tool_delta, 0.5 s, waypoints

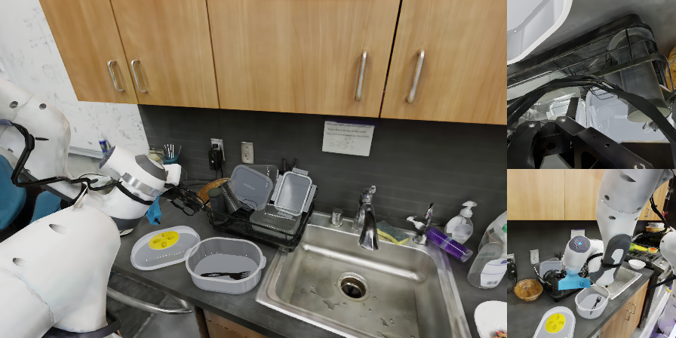R -216 501 710, 50 75 43, -59 -7 80, 89. Camera 697, -3 47 88, 100 6 0

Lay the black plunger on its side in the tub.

R480527504492491482499
